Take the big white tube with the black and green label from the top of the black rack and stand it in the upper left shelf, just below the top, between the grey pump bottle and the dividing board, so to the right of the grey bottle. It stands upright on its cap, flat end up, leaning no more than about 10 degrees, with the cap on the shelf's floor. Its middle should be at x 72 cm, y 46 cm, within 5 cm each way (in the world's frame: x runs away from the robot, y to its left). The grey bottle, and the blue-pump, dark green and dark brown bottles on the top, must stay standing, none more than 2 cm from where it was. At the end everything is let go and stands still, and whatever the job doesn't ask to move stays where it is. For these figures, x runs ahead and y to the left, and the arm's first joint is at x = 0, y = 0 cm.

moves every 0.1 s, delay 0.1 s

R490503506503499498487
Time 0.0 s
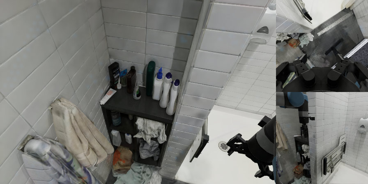C548 R584648302499600499567500426085

R480506511506497497487
R461512521511495493487
R445517530515493491490
R428522538520491488500
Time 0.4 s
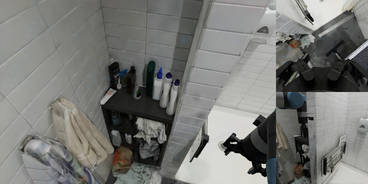C548 R580649305501600504569502427072

R417525544523489486500
R409528548525488485500
R404529549526487485500
R401530550527487484500
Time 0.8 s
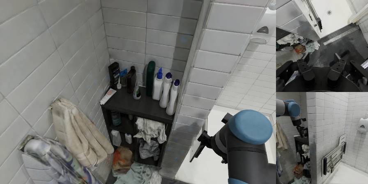C548 R562654315512597523575506434072

R400530550527487484500
R400531551527487484500
R401531552527487484500
R402532554527487484500
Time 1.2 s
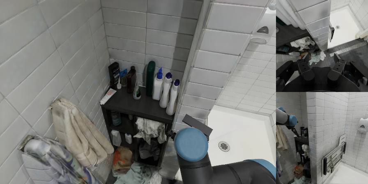C548 R539661328520587545583509445072

R404532556527487484500
R407532559527487484500
R409533562528487484500
R414534567528488484500
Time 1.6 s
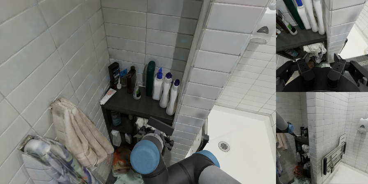C548 R516668343525571566590509457072

R417535571527488484500
R426536577527488484500
R433537582527488483500
R450536583522490486500
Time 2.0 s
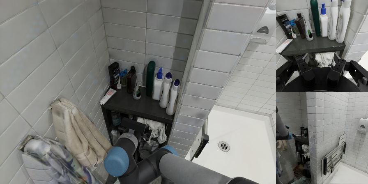C548 R496675360525550583595506468072

R464534583518492488500
R481529571512495492500
R493524560507497495500
R499517541503498497500
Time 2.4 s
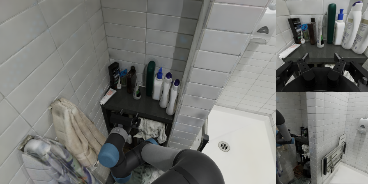C548 R485682380522533592597501476072

R501512526
R501508514
R501505507
R501504503
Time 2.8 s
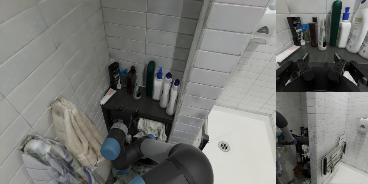C548 R485684388522531593597500477072

R501504501
R501503501
R500503500
hold
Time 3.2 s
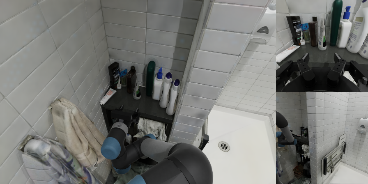C548 R485685388522531593597500477072

hold
hold
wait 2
R503501510500500500492
R506503520499499501492
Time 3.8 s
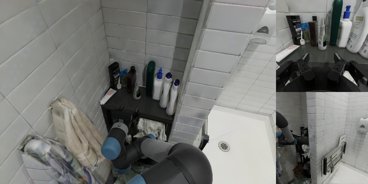C548 R485686388522531592597500477072

R511506537499498501492
R515510551498497501490
R519512562498496501500
R521513570497495501500
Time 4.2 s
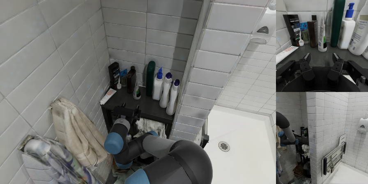C548 R487687396520532592598500478064

R521512571498496500500
R520510571498497500500
R516506561
R513504551
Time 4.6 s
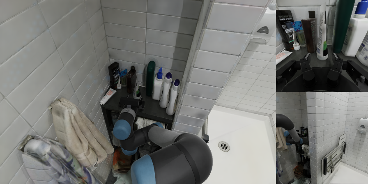C548 R492690412517534592598500482062

R509502536
R506501525
R504501515
R502500508
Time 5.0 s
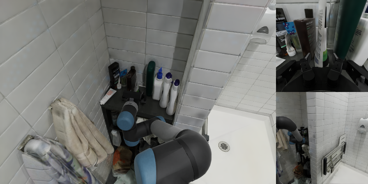C548 R494690422517534592598500482062

R502500504
R501500502
R501500501500500500460
R501500501500500500460
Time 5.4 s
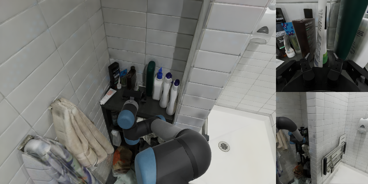C548 R494690424517535592598500482062

R500500501500500500460
R500500500
R500500500500500500460
R500500500500500500465
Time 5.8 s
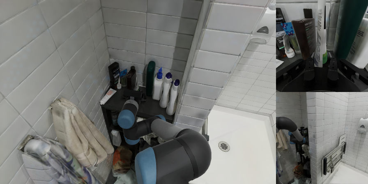C548 R494690424517535592598500482035

R500500500500500500466
R500500500500500500466
R500500500500500500466
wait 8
R499492494
R498483488
R495479468
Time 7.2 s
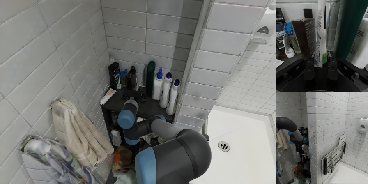C548 R494690424517535592598500482034

R492476450
R488477429501498500490
R486480413501497500490
R484485403501495501490
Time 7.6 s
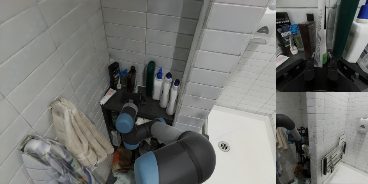C548 R493687414516535592598499483034

R484490397501495501490
R485514408501494501490
R487537420501494501490
R491562444501494501490
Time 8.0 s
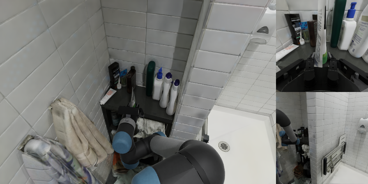C548 R489686391513535593599499487034

R494579464501494500490
R496592480501496500490
R497600490
R494603497
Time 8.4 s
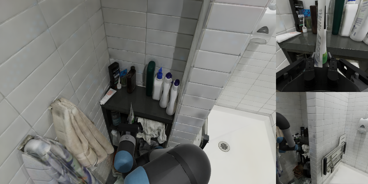C548 R488704381508535593600500491034

R490605501
R484604505
R478604507
R474596508
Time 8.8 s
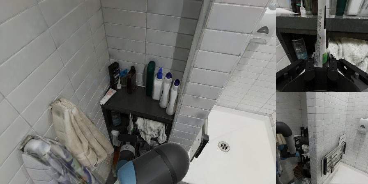C548 R486729381508534594600500492034

R472588508
R474572507
R477558506
R484538504
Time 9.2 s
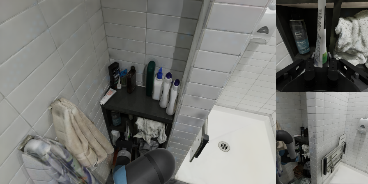C548 R480750383508534594600500492034

R490523502
R494512501
R497506500
R498502499
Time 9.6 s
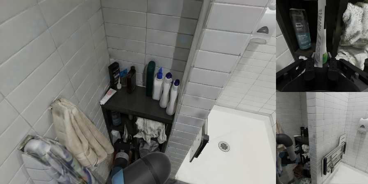C548 R477758384508534594600500492034

R498501499
hold
hold
hold
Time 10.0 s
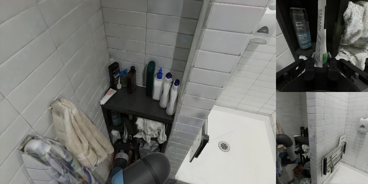C548 R477758384507534594600500492034

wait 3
R499500509
R498500517
R496501530
R496501540502499500490
R495502547
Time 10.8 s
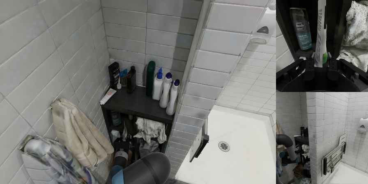C548 R476758387507534594600500492034

R496502551503499500490
R497502553504499500490
R498502553504499500490
R499503548503499500490
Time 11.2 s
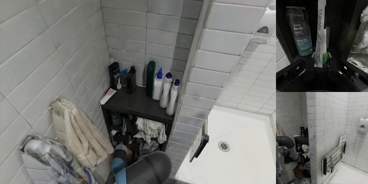C548 R474758399507532595600500493034

R500504543
R500505532
R501506523
R501506515
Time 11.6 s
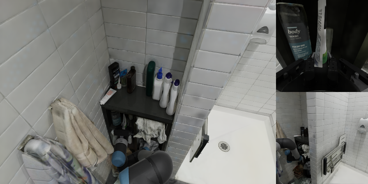C548 R473759409506530595600501494034

R502505509
R502505505500500499514
R502504503500500499508
R502503502500500499519
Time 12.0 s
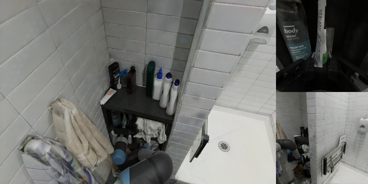C548 R473760411506530595600500494034

R501502501500500500519
R502501501500500500514
R502501501500500500510
R502501501
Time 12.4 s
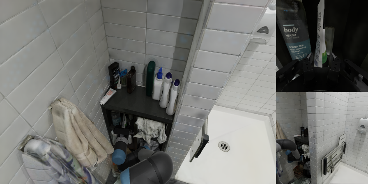C548 R473761412506530595600500494052

hold
hold
hold
hold
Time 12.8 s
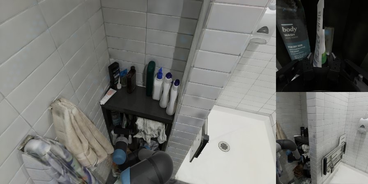C548 R474761412506530595600500494052

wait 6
R499500491
R498500483
R497500469
R497498459500499500500
R498496452501496500500
R500495448501494500500
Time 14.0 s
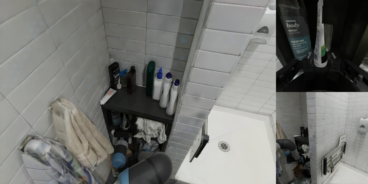C548 R474762405506530595600500494052

R501494453501494500533
R501494459501494501533
R500494471500495501533
R499494482500497501532
